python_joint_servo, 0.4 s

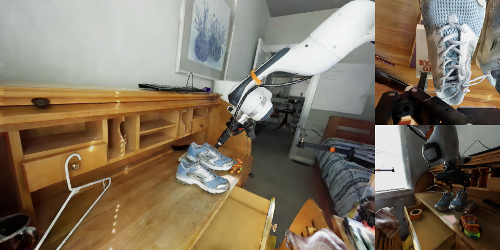R joints -26 20 3 -120 52 158 -83, 616 -248 310, 49 11 -86, -23 97 0, 88. Camera 371 475 592, 50 -83 -25, -84 -54 10
arm.servo_j([-0.452, 0.348, 0.050, -2.096, 0.903, 2.766, -1.447])
arm.gripper.move(0.088)

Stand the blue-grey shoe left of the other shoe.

arm.servo_j([-0.455, 0.485, 0.087, -2.006, 0.930, 2.823, -1.478])
